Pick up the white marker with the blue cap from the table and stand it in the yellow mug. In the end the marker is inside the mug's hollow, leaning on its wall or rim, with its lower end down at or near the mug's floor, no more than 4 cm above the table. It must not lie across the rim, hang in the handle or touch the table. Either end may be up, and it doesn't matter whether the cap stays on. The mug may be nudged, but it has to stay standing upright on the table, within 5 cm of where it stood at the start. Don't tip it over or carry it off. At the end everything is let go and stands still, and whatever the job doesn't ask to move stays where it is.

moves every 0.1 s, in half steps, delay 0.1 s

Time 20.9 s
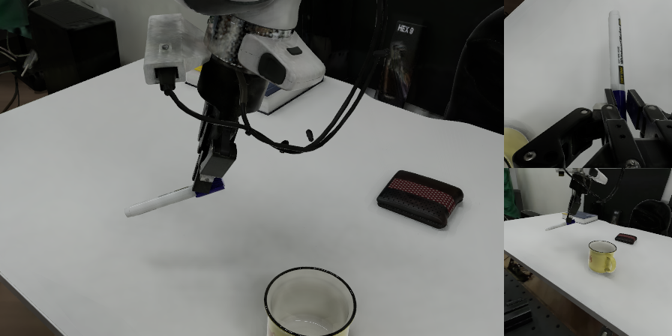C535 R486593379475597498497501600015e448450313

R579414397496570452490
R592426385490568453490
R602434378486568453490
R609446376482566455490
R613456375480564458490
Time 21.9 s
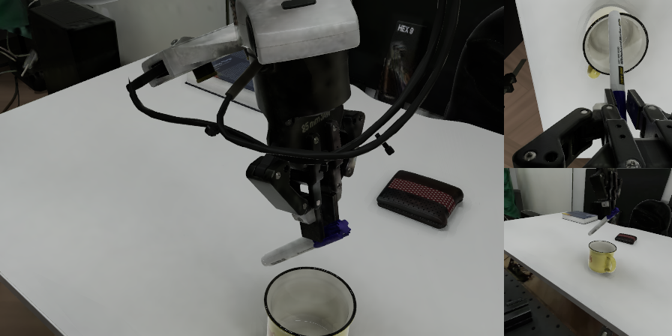C535 R517578338518597483569500573015e430442295

R534490493491508493490
R526490504493502495490
R527490508493500495490
R527490508494498497490
R527490508494498497490
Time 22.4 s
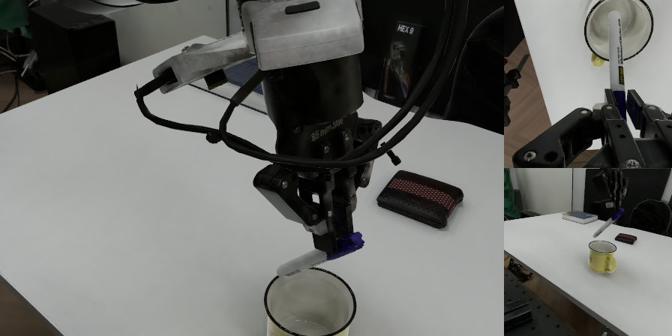C535 R518578336518597481571500570015e430442295

R523494508494498497490
R517500507
R509506505
R502508504
R500506500
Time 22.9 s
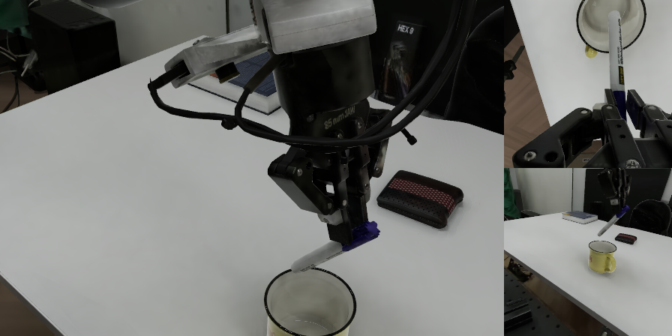C535 R521577337520596479571500571015e432442296

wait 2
R500496498
R500496498
R500496498
R500496498
R498496498
R498496498
R498496498
R498496498
R498496498
R498496498
R498496498
R498496498
R498498498
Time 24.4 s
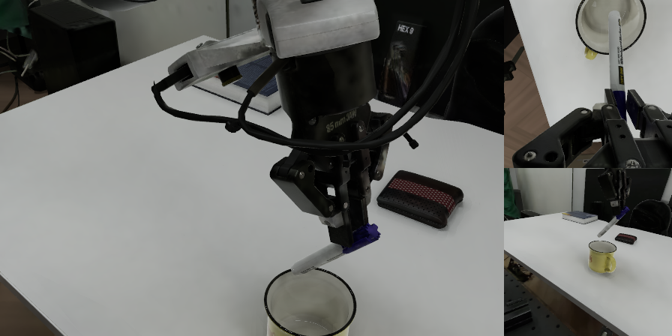C535 R521577337520596479571501571015e433442296

hold
R496500496
R496502496
hold
hold
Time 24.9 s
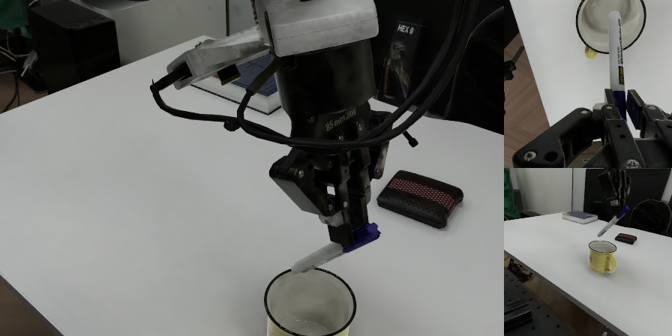C535 R521577337520596479571501571015e432442296

hold
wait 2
R500522504
R501542506498500496490
R499572510495500494490
R497592516495500494490
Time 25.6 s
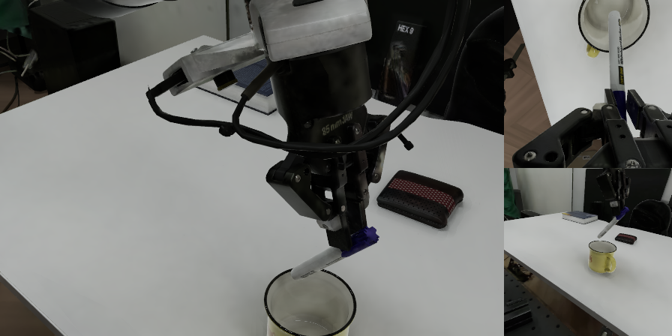C535 R521579336524594477571500571015e434443297

R496592520
R498590522498502502490
R502578522498502502490
R508568521
R510560523498500500490
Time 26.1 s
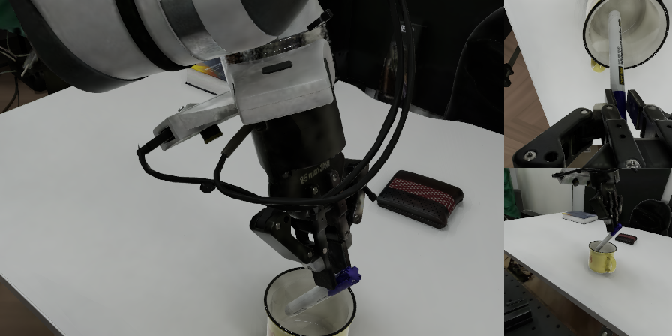C535 R519591336526593473571500570015e442444300

R510552523
R510546523
R508542523
R508540523
R506542522500500502490
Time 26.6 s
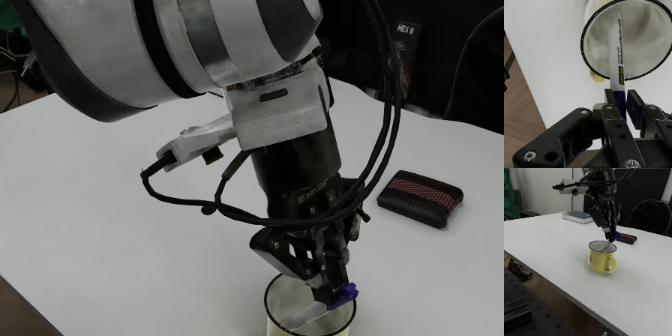C535 R519595337527592472571500570015e448446303

R506542522
R506540522
R506534522
R508528519
R508524519
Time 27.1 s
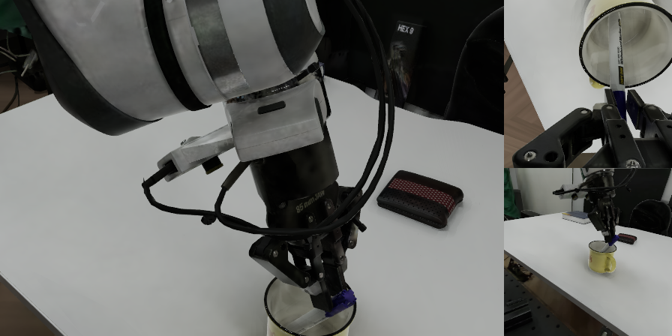C535 R519598337527592472571501570015e450447304

R506522518
R506522518
R505522516
R505518510
R503512506
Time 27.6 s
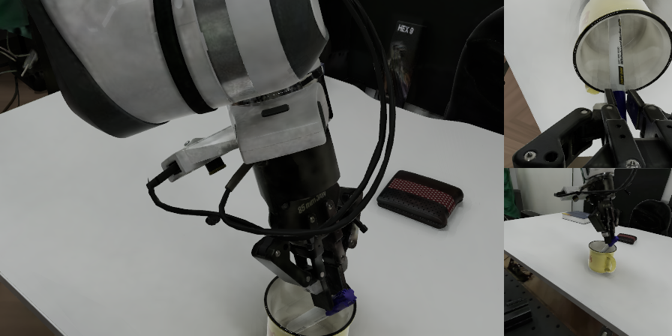C535 R520600339527592472571501570015e452448305

R502504502
hold
R500494498
R498492498
R498492496
R498492496
R498492496
R498492496
R498492496
R498494496
R496494496
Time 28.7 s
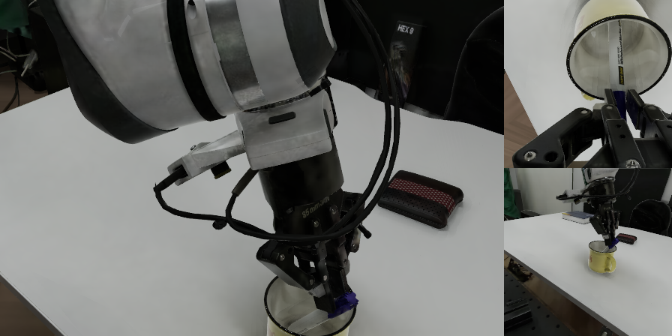C535 R520601340526592472571501570015e454449306

R496496496
R494498497
R496500496
hold
hold
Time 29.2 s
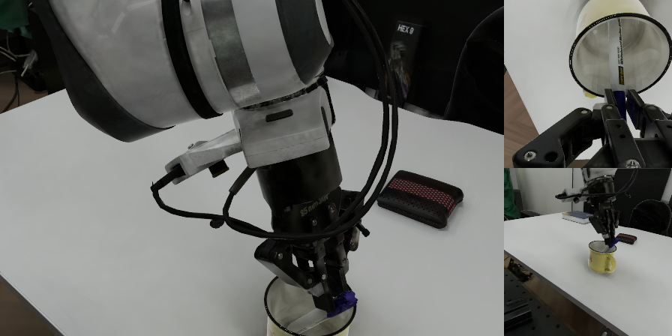C535 R520601339526592472571501570015e454449305

hold
hold
hold
R500500502500500498540
R500498502500500498540
R500496502500500498540
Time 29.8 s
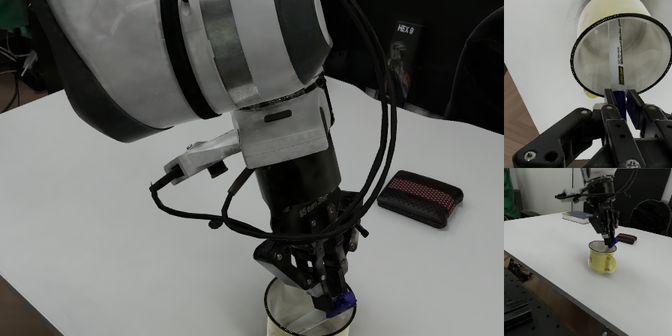C535 R520601339527592472571501571026e453449305

R498494502500500500540
R495476507500500500540
R489460509500500500533
R479426516500500500519
R470398521498500502507
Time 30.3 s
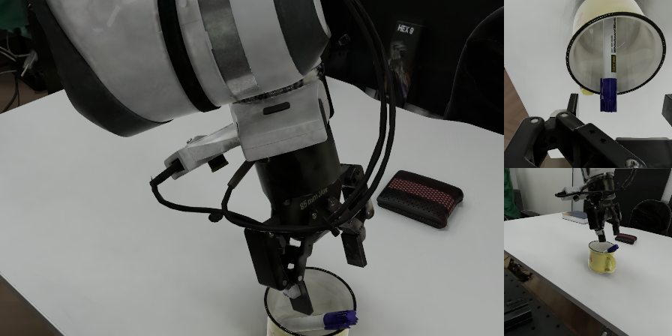C535 R520597341528592473571499570083e449447304

R466378519
R463372517
R467394509
R472420502
R478456498499498506500
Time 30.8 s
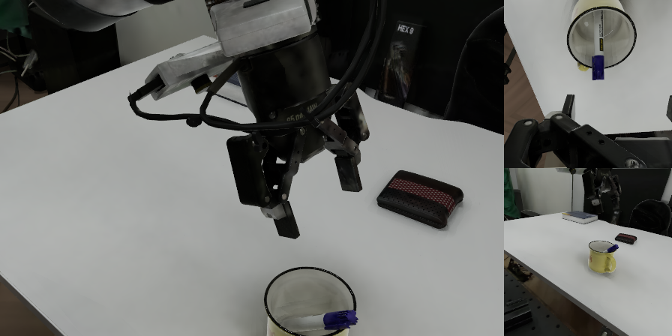C535 R517577345530591473571498570084e434443299

R484484497499498508500
R486500499499500508500
R488506499499500508500
R488506501499500508500
R490504503499500508500
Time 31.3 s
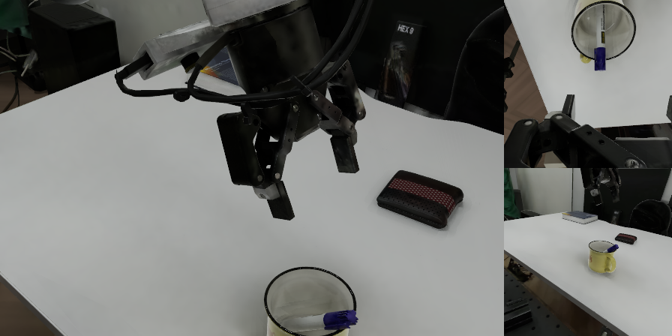C535 R516574344530591473571498570084e429442296

R492502503499500506500
R496502504
hold
R504498504
R506498501
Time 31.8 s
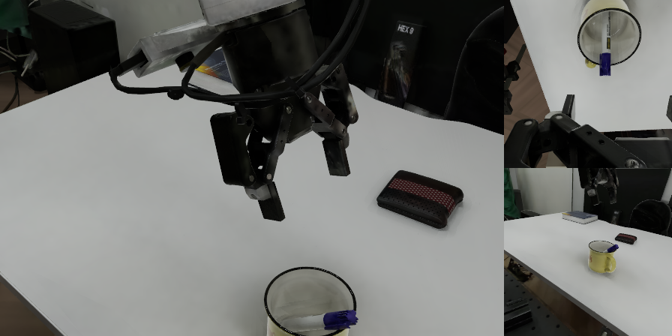C535 R514575344527592472571500570084e428442297

R508500501
R506500499
hold
hold
R500504502
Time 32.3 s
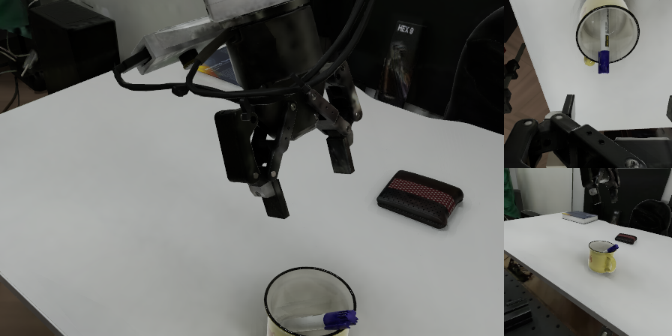C535 R514574344527592472571500570084e429442297

R500504502
R500504502
R500504502
hold
hold
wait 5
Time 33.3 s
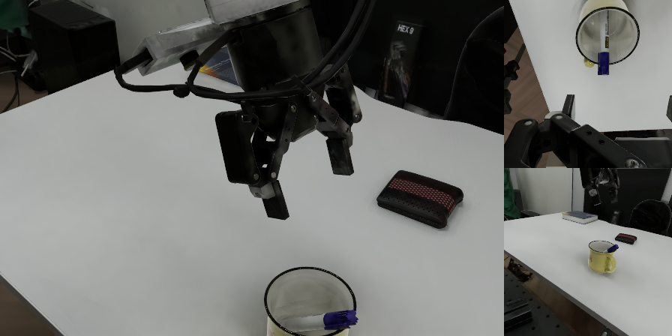C535 R514575345527592472571500570084e429442297

hold
hold
hold
hold
hold
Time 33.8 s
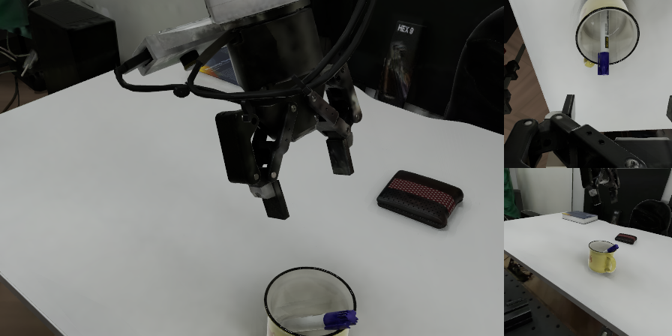C535 R514575345527592472571500570084e429442297

hold
hold
hold
hold
hold
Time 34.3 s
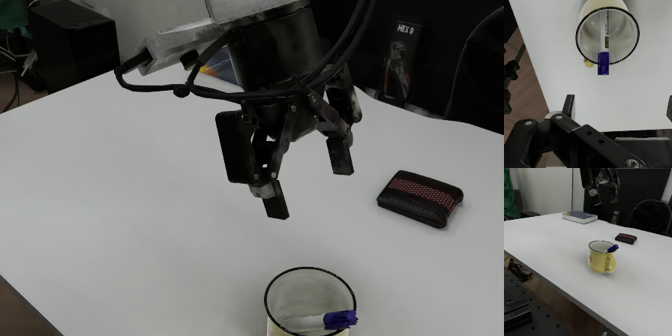C535 R514575345527592472571500570084e429442297

done
